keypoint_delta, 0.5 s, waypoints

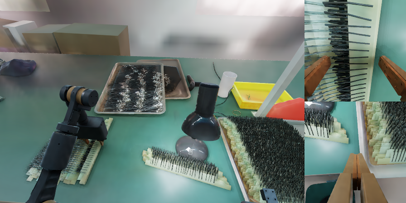R 297 485 131, 8 79 61, 99 -1 -12, 0. L -247 544 370, 2 100 6, 99 -1 -11, 59. Base. Camera 573, 1 64 77, 100 -1 0

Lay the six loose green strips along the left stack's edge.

R500500500500501500500500500 L494457465499492550508491548 B500500500
